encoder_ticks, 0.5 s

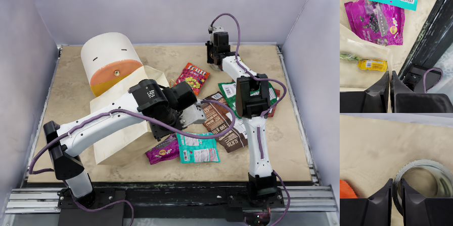R joints 10 146 119 -9 2 2, 652 -197 46, 79 10 -60, 12 -99 0, 12. L joints -63 99 106 -84 -2 8, 155 28 241, 13 -18 -97, -94 -32 -6, 2. Camera -171 0 972, 48 0 -87, -1 -100 0
2160,3709,3406,1941,2072,2067,12,1328,3171,3250,1092,2025,2145,2

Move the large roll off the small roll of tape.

2163,3723,3413,1966,2068,2068,6,1328,3171,3250,1092,2025,2145,0
